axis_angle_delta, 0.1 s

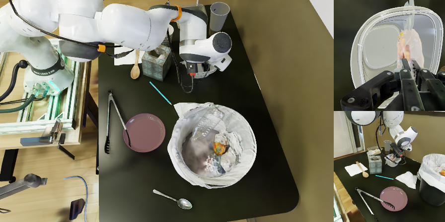R 674 58 103, -3 50 -86, -4 86 50, 9. Camera 464 -661 994, 2 45 -89, 100 -6 0

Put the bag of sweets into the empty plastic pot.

position: 0.0 0.1 -0.9; rotation: 0.02 -0.97 -0.26 0.3; gripper: 0.0
